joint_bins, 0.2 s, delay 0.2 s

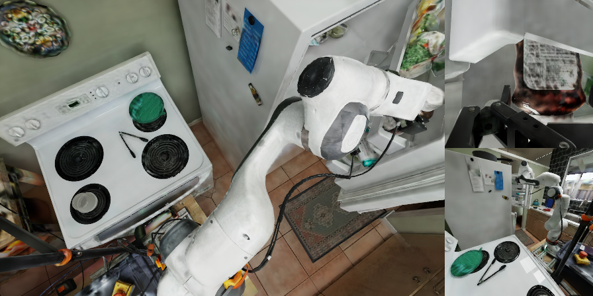R joints -20 2 29 -73 -43 125 47, 2 -708 629, -43 -79 -45, 88 -48 0, 88. Camera 50 -181 1073, 28 -20 -94, -59 -81 0

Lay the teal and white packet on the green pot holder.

131 111 125 111 134 131 111 238
